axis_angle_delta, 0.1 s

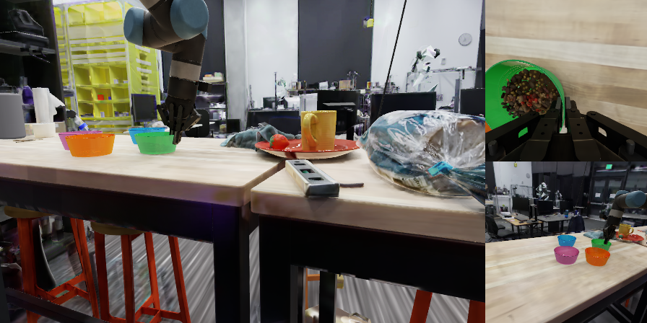R 527 -66 43, -1 23 -97, 6 -97 -23, 3. Camera -182 -552 131, 91 37 -19, 38 -93 -1

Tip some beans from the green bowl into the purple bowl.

position: 0.0 0.2 0.1; rotation: -0.97 0.12 -0.19 0.2; gripper: 0.0
